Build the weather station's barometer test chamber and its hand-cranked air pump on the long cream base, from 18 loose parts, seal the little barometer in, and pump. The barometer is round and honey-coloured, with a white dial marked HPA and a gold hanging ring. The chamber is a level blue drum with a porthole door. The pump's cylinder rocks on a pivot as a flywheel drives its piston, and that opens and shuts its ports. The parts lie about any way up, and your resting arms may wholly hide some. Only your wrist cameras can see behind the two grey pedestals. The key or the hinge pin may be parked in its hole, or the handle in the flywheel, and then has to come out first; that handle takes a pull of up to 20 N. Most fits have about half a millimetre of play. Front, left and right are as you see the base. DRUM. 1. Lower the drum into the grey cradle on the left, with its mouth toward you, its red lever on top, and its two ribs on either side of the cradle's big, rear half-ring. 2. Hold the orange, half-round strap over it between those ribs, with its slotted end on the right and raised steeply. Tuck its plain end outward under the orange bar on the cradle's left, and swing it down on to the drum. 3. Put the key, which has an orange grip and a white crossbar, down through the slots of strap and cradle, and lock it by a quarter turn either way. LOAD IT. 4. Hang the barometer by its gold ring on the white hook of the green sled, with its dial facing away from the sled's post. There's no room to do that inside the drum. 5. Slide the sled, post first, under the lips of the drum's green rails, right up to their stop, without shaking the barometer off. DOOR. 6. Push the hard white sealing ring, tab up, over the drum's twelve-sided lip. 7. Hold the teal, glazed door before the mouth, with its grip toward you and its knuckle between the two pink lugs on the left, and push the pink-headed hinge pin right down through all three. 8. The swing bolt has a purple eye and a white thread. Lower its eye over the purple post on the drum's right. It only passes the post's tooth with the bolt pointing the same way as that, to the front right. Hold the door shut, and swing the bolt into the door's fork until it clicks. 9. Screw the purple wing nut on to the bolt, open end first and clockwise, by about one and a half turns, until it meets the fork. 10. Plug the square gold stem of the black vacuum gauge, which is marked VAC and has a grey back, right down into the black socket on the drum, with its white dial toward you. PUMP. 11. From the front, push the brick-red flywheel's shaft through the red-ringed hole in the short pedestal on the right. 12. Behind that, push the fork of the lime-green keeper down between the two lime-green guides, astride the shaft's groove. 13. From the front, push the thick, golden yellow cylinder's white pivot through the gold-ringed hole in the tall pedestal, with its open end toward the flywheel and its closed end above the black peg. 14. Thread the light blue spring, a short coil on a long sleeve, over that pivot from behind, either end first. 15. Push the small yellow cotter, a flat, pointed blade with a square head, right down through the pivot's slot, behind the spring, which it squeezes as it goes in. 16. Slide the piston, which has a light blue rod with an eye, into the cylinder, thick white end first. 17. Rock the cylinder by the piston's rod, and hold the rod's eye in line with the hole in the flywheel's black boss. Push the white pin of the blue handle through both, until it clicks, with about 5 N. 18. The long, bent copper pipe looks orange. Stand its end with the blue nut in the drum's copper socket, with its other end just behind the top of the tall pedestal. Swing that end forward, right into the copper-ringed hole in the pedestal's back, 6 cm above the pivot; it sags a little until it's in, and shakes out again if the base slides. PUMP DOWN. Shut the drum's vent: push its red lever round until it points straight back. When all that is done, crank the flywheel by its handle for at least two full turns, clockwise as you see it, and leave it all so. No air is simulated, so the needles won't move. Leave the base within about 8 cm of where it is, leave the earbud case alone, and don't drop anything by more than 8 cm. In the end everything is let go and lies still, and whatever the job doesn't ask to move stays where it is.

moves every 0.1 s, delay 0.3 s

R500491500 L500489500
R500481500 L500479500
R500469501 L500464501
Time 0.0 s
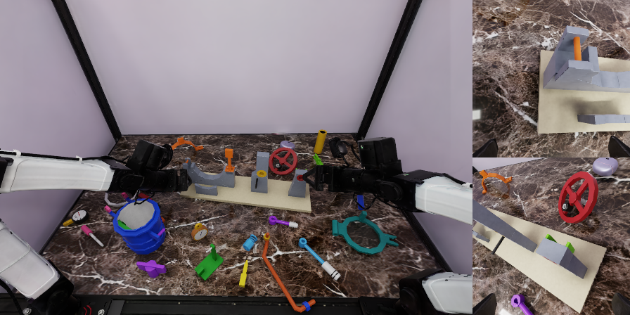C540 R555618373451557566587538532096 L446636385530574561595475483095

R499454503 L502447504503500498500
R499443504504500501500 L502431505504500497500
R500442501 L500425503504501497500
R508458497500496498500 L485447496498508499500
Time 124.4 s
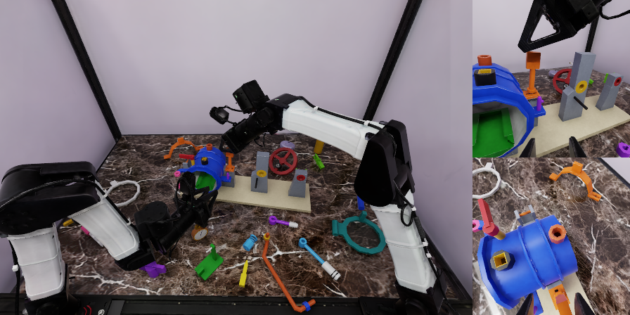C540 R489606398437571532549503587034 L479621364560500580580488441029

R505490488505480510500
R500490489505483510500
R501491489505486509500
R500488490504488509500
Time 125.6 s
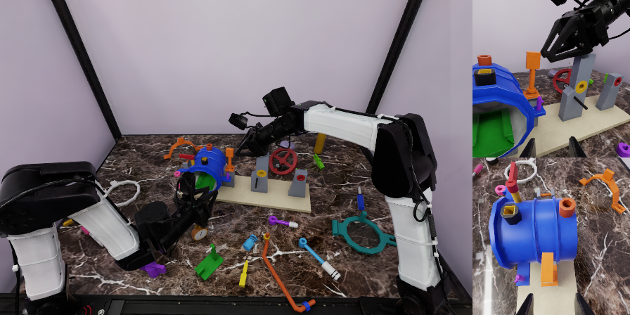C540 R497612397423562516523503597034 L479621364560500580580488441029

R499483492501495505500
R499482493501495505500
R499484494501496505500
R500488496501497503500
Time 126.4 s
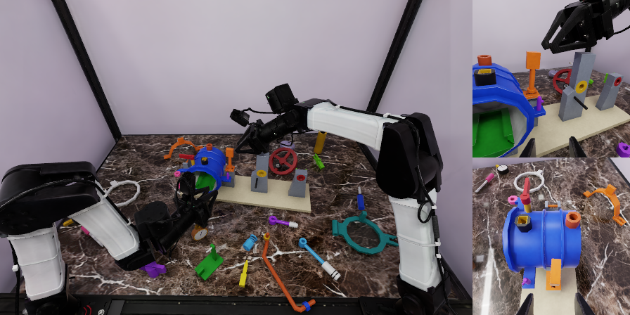C540 R496606395419557513517502598034 L479621364560500580580488441029

R500504501
R500504501
R500504501
R500504501
R500503501
R500503501
R500503501
R498503504500503501500
R496502506500506502500
R497504505498507502500
R498507502496508502500
R498506502496507502500
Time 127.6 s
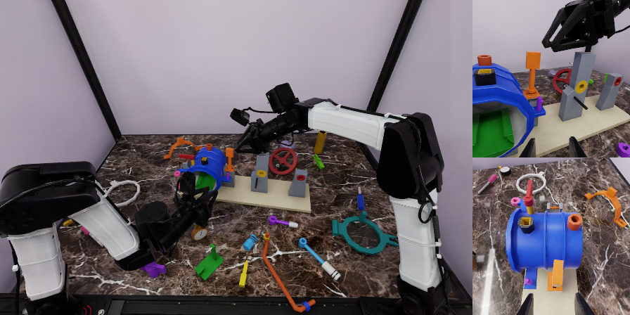C540 R496606396419557514518502598034 L479621364560500580580488441029

R496503502498505502500
R493499504501504502500
R490500504502503502500
R487504503
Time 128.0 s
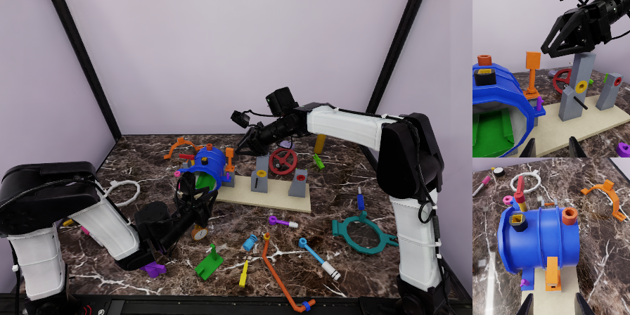C540 R496609397419557516523506597034 L479621364560500580580488441029

R485507501500501501500
R484510500
R484513501
R485512503
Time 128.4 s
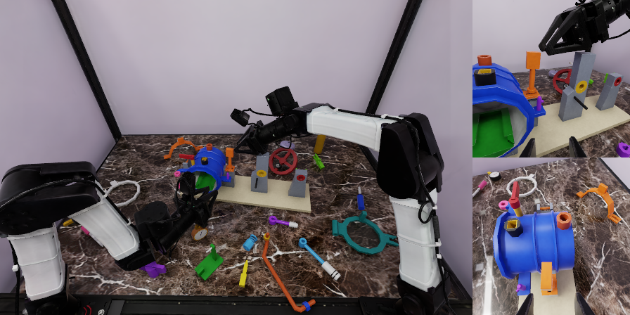C540 R495608398419556518525505597034 L479621364560500580580488441029

R485508504
R484504504
R486503503
R488503502
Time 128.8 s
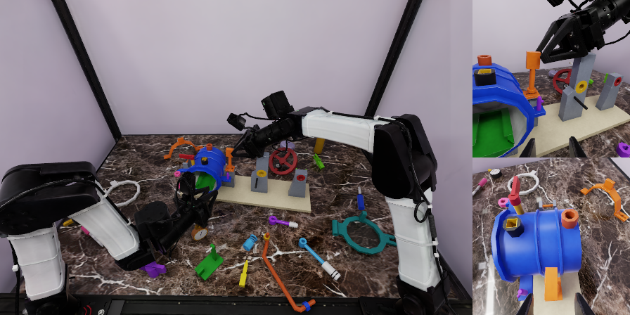C540 R493612397419557516524507597034 L479621364560500580580488441029

R491501502
R492500503
R492501503
R492501503
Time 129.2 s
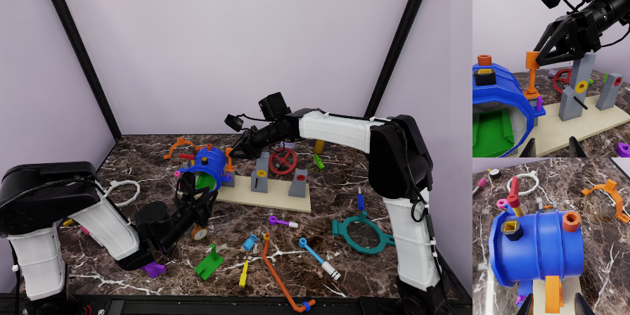C540 R491613397419557517524506597034 L479621364560500580580488441029

R493501502
R495500501
R497499501
R499498501
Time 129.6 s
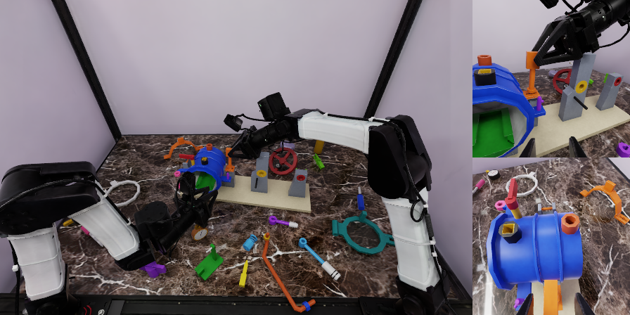C540 R490613398419556517525506597034 L479621364560500580580488441029

hold
hold
hold
hold
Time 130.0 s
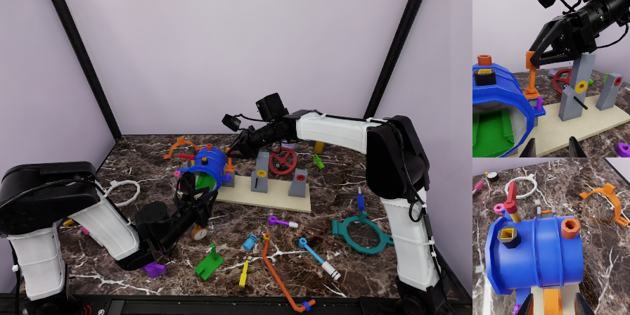C540 R489613398419555518525505597034 L479621364560500580580488441029

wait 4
R501501500499500499467
R501501500499500499467
R501501500499500499481
R502502500500500499492
R502502500500500499492
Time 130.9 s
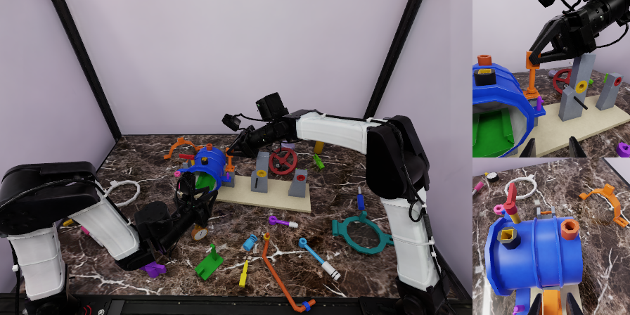C540 R489612398419556518525506597009 L479621364560500580580488441029

R502502500500500499492
R502502500
R502502500
R501502500
R501502500
R501502500
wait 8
R501502499500499499492
R501503497501498498492
R500503497502497498492
R499503496502496498492
R499502497503496498492
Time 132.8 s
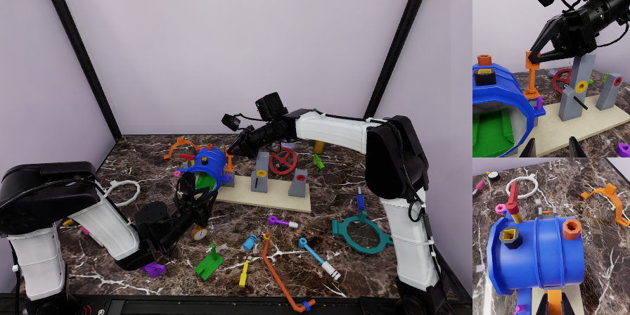C540 R489612398419556517524505597010 L479621364560500580580488441029

R499502497503496497492
R499501497502496498492
R500499498501498499492
R500498498
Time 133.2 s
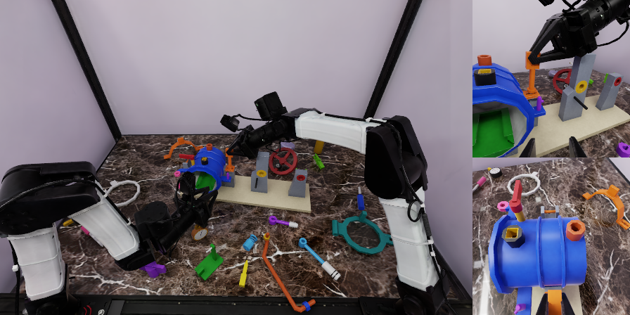C540 R489612397419557516521502598010 L479621364560500580580488441029

R500497498
R500496498
R501494499
R500493499
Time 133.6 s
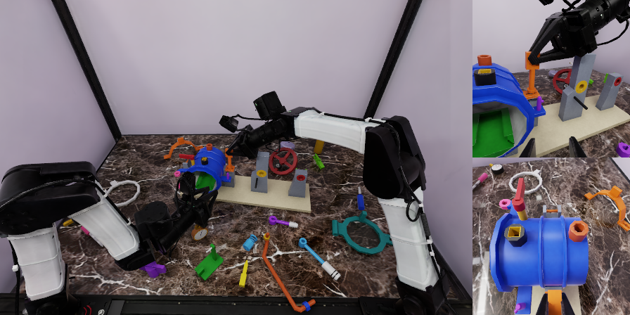C540 R488612397420558515519501598010 L479621364560500580580488441029

R500491499
R500489498501499501492
R500488499
R500488498
R499488498
